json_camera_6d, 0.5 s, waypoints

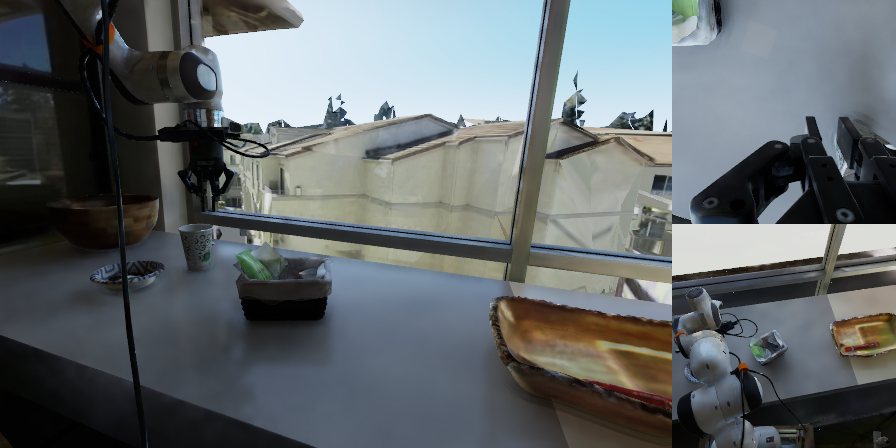R -302 -42 791, 0 99 16, -100 0 2, 20. Camera 333, 2 -97 -22
{"arm": {"position": [-0.302, -0.042, 0.791], "rotation": [-0.015, 0.163, -0.987, -1.000, 0.001, 0.015], "gripper": 0.020}}

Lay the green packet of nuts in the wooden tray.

{"arm": {"position": [-0.210, -0.013, 0.692], "rotation": [-0.013, 0.183, -0.983, -0.991, 0.130, 0.037], "gripper": 0.021}}
